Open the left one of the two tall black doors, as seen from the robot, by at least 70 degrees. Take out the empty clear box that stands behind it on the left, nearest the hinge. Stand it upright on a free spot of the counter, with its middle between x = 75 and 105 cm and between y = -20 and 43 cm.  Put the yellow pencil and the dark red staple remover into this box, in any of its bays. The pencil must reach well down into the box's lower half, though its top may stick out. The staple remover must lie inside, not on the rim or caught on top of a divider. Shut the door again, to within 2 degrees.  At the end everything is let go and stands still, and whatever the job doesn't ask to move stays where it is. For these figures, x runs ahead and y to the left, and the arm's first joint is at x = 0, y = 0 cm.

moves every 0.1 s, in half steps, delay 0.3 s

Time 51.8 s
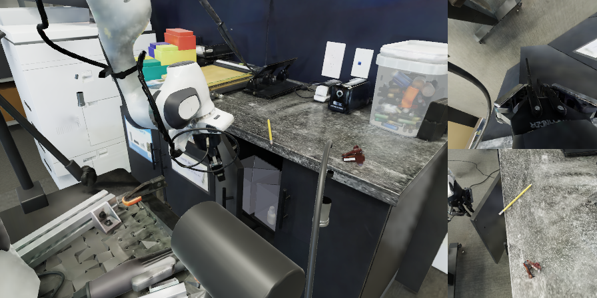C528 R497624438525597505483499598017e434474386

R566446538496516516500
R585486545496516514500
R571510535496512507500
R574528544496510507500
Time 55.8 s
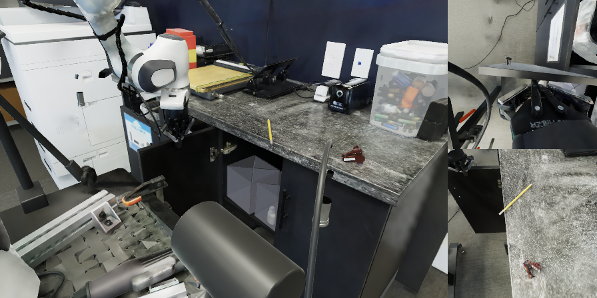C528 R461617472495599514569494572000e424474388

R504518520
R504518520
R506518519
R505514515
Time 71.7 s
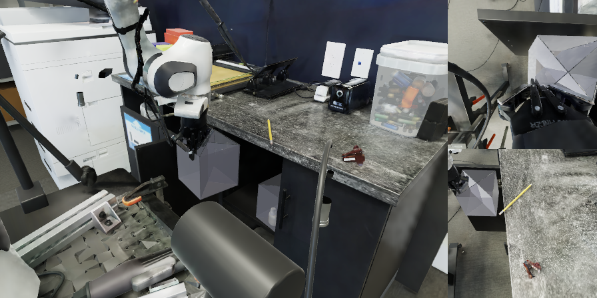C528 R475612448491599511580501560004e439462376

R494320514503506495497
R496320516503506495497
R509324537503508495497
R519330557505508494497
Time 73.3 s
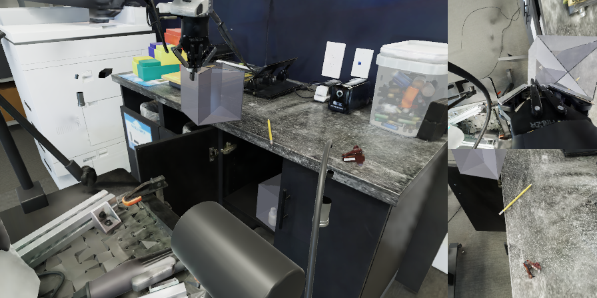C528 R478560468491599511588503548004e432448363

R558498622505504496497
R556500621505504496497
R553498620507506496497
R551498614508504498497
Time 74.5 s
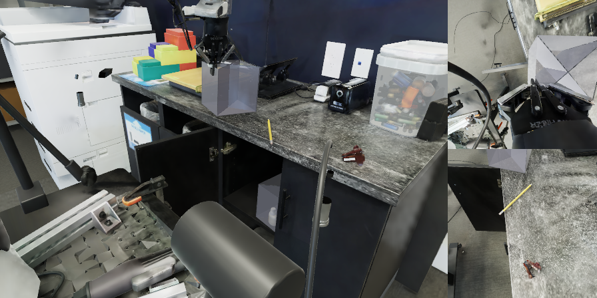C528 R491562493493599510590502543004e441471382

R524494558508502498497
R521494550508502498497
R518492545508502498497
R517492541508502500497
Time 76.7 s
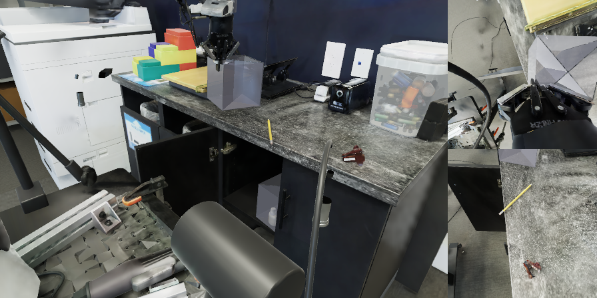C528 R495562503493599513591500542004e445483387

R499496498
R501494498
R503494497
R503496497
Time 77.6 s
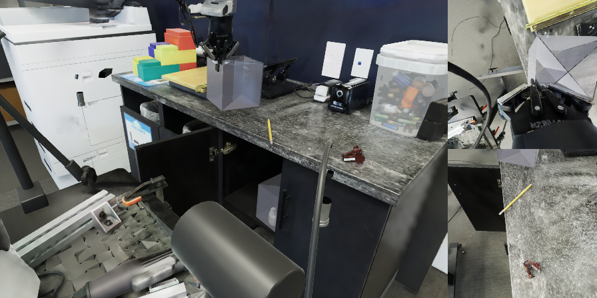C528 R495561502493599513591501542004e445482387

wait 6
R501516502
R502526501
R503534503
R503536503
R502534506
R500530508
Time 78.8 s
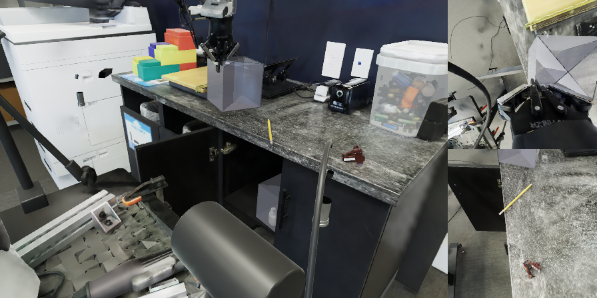C528 R495563502494599513591500542004e445482387

R500528508
R500526508
R500526508
R500520508
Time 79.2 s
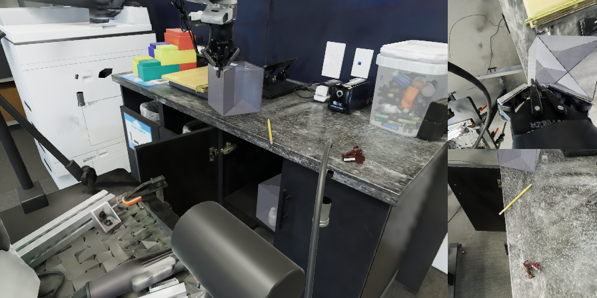C528 R495567501494599512591500542004e445483387

R499516509
R499510509
R498510507
R498510507
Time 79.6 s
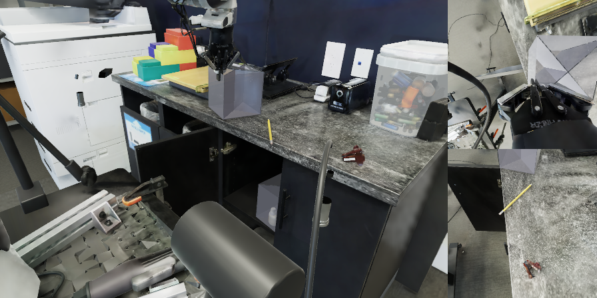C528 R496569501495599512591500542004e445484387

R498510507
R498510507
R498508507
R497508505
R499506504
R499504504
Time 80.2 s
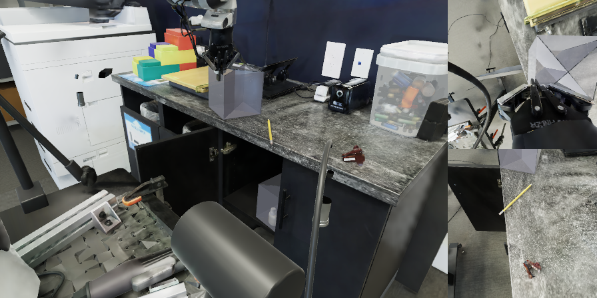C528 R496570502495599513591499542004e445484388

R501502504
hold
hold
hold
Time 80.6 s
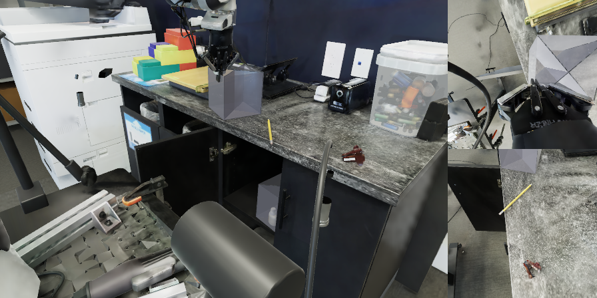C528 R495570502495599513590499543004e445485388

hold
R499500496
R496500495
R496500495
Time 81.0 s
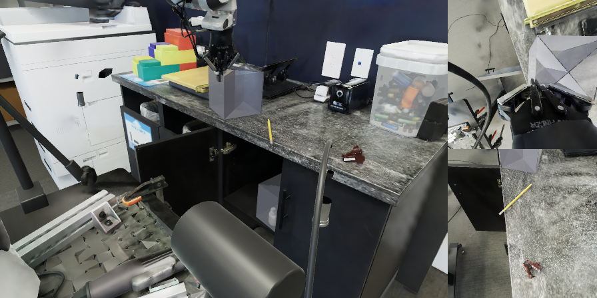C528 R496570503495599513590499543004e445485388

R496500495
R496500495
R496500495
R496500495
R496500495
R497500497
R497500497
R497500497498500501517
R499500496498500501517
R499500498500500500515
R503498503502502499506
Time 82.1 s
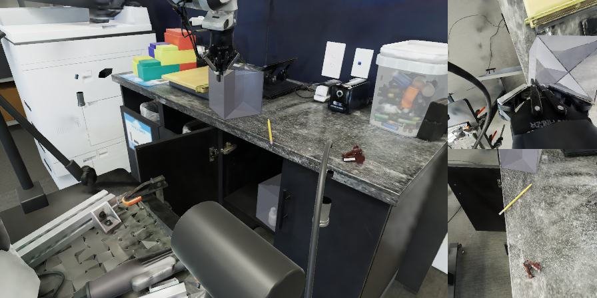C528 R496570503494599513590500543004e445485388

R503498503
R503498503
R503498503
R503498503
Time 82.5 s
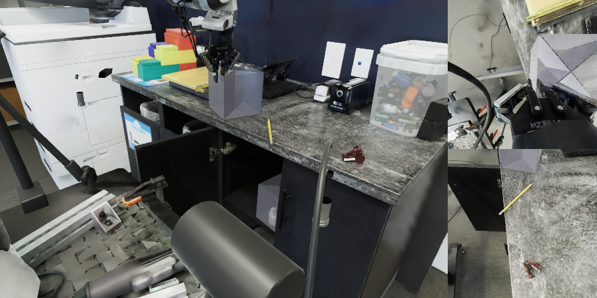C528 R495571502493599512590501543020e445485388

R503498503
R503498503
R503498503
R500478500502500493500
R499456498505500490500
R496436495506500486500
R492422488503500482500
R497428461506504486500
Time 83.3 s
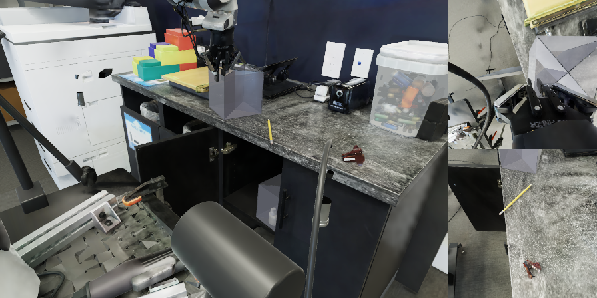C528 R496570503494599514591499542020e445484388

R507438439509508487500
R518464409511514495500
R524482388513516500500
R520494379512516507500
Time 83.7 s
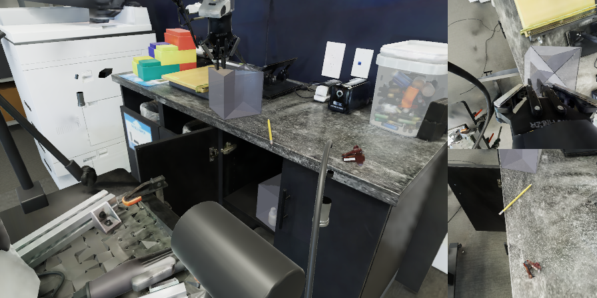C528 R497559505500598521591491541020e442477385

R518504380516516510500
R517508384518514511500
R517510392520514511500
R518520402522512512505
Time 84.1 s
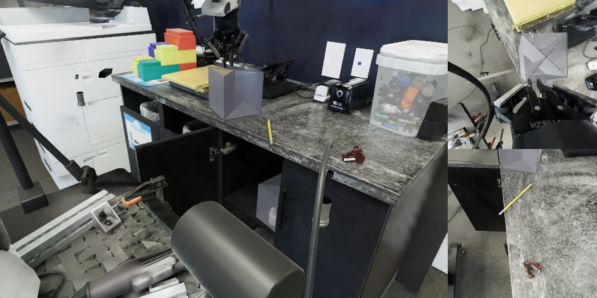C528 R503556494503596528594487531020e440463377

R521526412522512510505
R526530421522510510500
R532538432521510508500
R535544443521510508500
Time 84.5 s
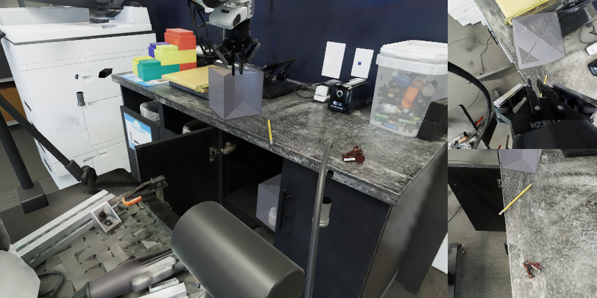C528 R510559479502592538598490520023e442455368

R536548454519510507500
R540550459519510507500
R544554466521510506500
R548558471521510506500
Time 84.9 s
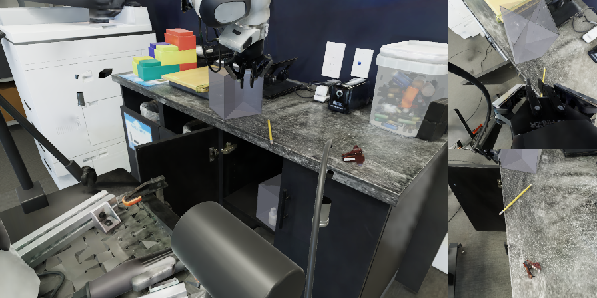C528 R517566469500588548599494510025e447453364

R551562474518510505500
R550558479516508505500
R544550487516506504500
R539540497515506502500
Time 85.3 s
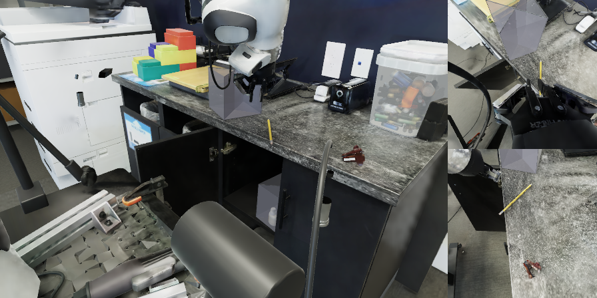C528 R524574461501583556600499501025e453455361

R532528509513504500500
R527522515510502499505
R524516518510500499505
R524514518510500499500
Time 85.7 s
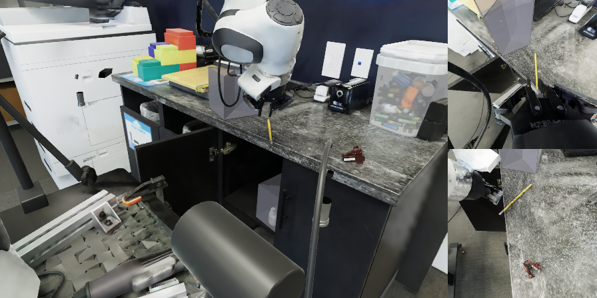C528 R530582454502579561600502494025e459458360

R524514516510500499500
R523514514508500500500
R523514514508498500500
R521512514508498500500
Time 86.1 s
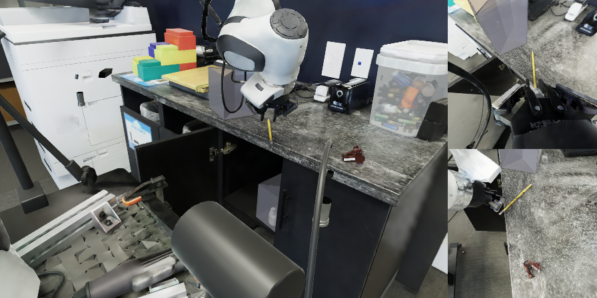C528 R532585453503577563600503492030e462460359

R517508520508498500500
R513504521508496498500
R509500524506496498500
R508498525506494498500
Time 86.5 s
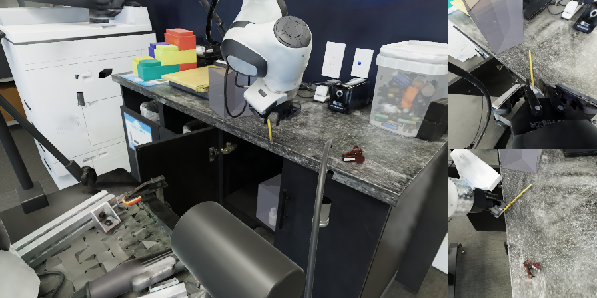C528 R534587452503576565599504490030e464461359

R508498525506496498500
R507500523506496498500
R508502519504496499500
R505502511
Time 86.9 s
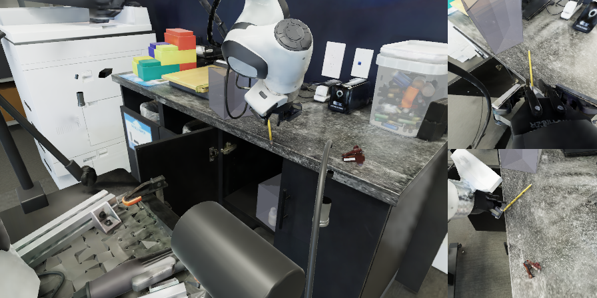C528 R535587452504576565599504490030e465462359

R504502505
hold
hold
R496498499
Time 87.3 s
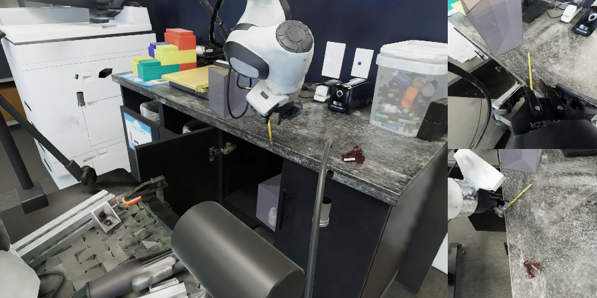C528 R536587454504575566600503491030e466463360

R496498499
R496498499
hold
hold
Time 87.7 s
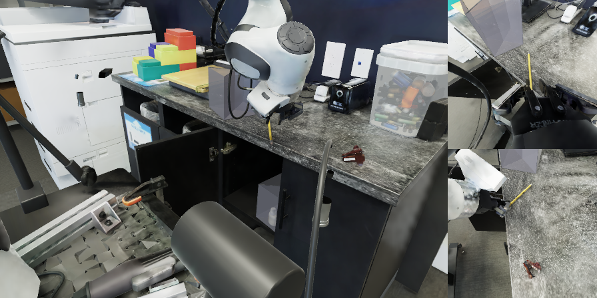C528 R536588455503574567600503491030e466464360

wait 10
R500518508
R501538518
R501538518
R506552525
R513556529
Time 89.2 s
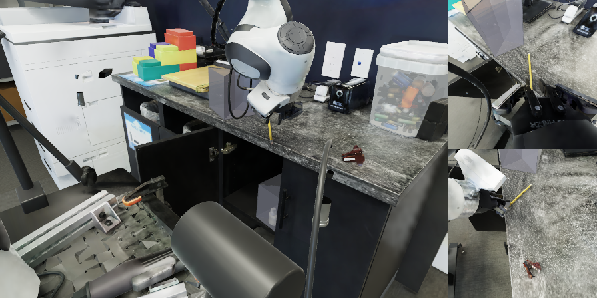C528 R535588455503574567600503492030e466464360

R515552529
R518550526
R519546521
R518542519
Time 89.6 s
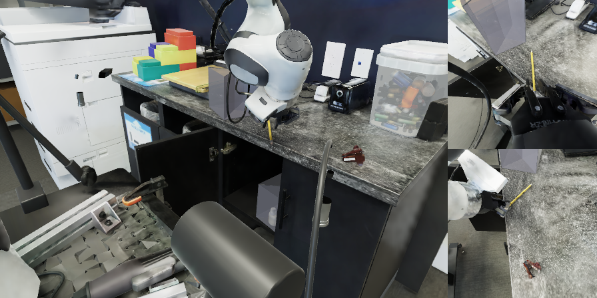C528 R534592456501575567600505493030e468467361

R518534518
R517532516501504496500
R517532514501504496500
R517534514501504496500
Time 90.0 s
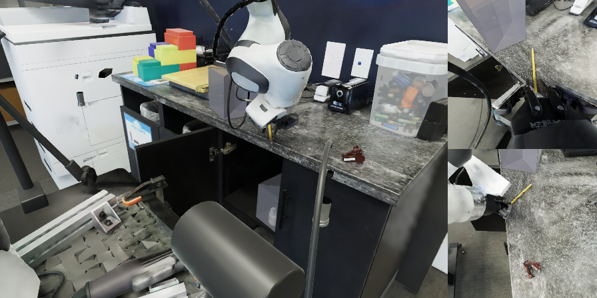C528 R534597458500575566600506494030e469470363

R516534512501504496500
R516530512501504496500
R516524512501506496500
R516518512503506495500
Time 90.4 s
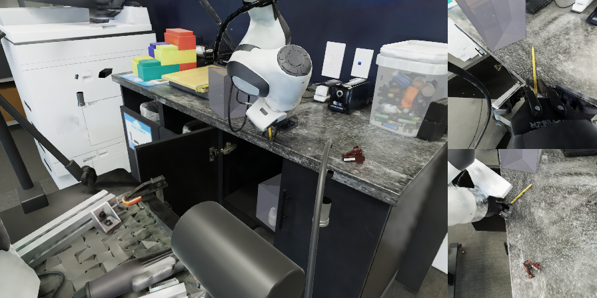C528 R534599459500575566600506494030e470472364

R516516510503506495500
R516516510501506496500
R517516507501506496500
R514516506501504496470
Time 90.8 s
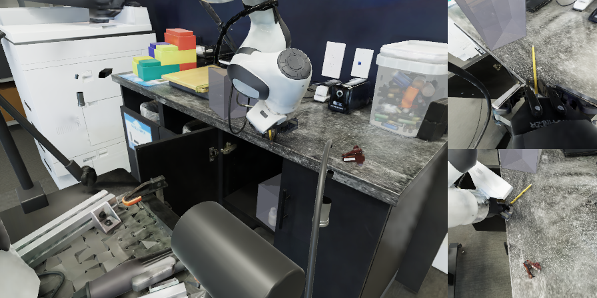C528 R534601459499575567600506494030e471474364

R510512505501502496470
R505512503499502498473
R498512501498500501482
R493510498498500501491
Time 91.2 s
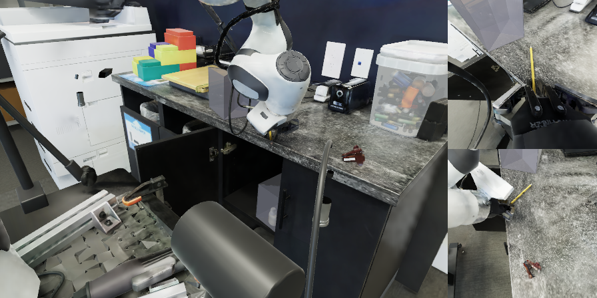C528 R536601460502574567600504492023e471475365

R491510497498500501494
R493510496498500501494
R493510496498500501494
R493510496
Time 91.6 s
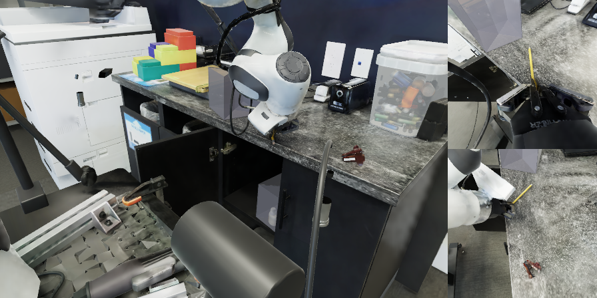C528 R537601460503574568600503492006e471475365

R493510496
R493510496
R493510496
R493510496
R493510496
R493510496
R493510496
R493510496
R493510496
R493510496
R493510496
R491480490498498501494
R491448484496496499494
R488412487489486491494
R485378492482474482494
R480356496477468478494
R470352499474466477494
R465360496474464477494
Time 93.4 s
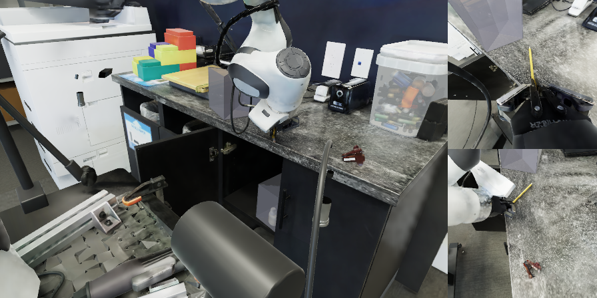C528 R538599461503575566600499496006e470474365

R465370490472464477494
R468378483470464478494
R471382480470464478494
R473382479470466478494
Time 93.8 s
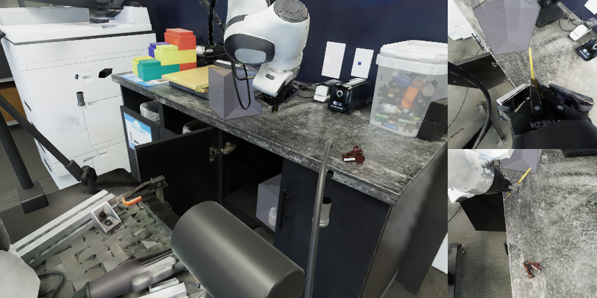C528 R537580466505581558597483515006e461465366

R475382480470466478494
R478382482470468478494
R481382485470468476494
R483382486470468476494
